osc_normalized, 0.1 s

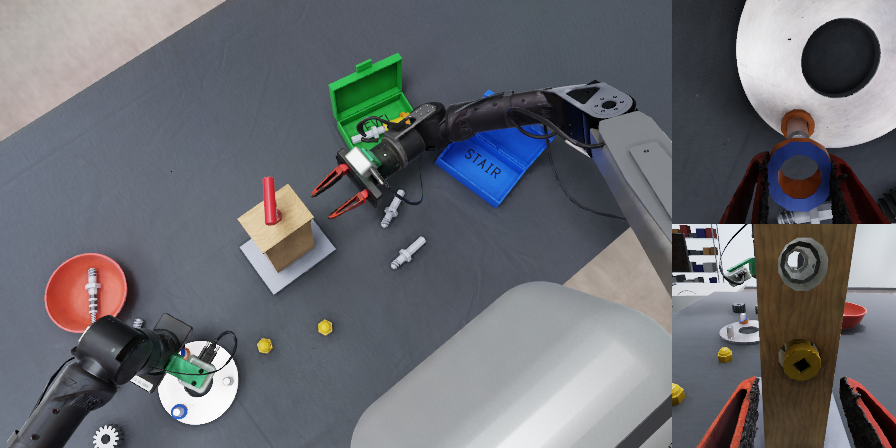R 439 -95 114, 3 100 1, 100 -3 0, 40. L 412 252 62, 1 -1 -100, -38 92 -1, 34. Camera 222 61 919, 21 -17 -96, -63 -77 0

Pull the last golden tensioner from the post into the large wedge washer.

[-0.004, 0.014, 0.003, 0.000, -0.006, 0.003, 0.20, 0.000, 0.000, 0.000, 0.000, 0.000, 0.000, 0.59]
